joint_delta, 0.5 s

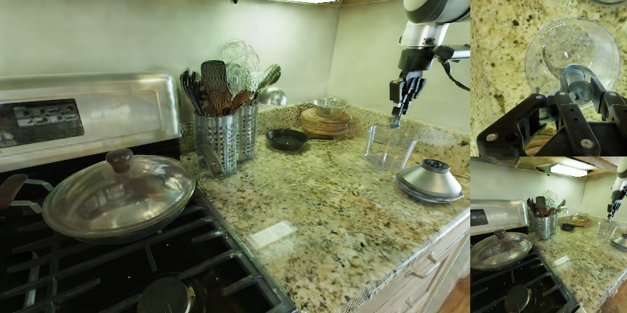R joints -27 18 5 -109 -1 127 -22, 570 -240 173, -1 1 -100, 0 100 1, 28. Camera 197 504 366, 79 -42 -45, -47 -88 0

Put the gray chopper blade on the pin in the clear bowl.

R502538498477494562505472
